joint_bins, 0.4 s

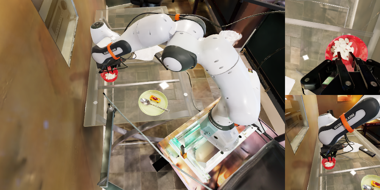R joints 35 46 -12 -82 10 127 40, 651 317 78, -1 0 -100, 31 95 0, 24. Camera -49 527 898, 44 -29 -85, -56 -83 0

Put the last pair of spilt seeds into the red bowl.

130 107 128 111 124 124 123 186
